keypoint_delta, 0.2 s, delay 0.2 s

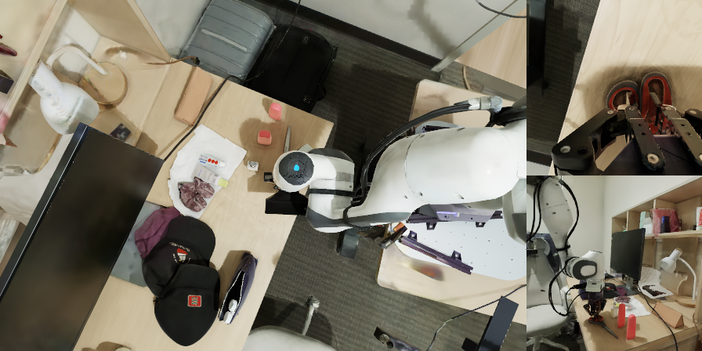R 67 991 70, 0 100 0, -100 0 5, 20. Camera 1006, 0 100 8, 100 0 0

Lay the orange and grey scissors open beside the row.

R502502500541501498459501502
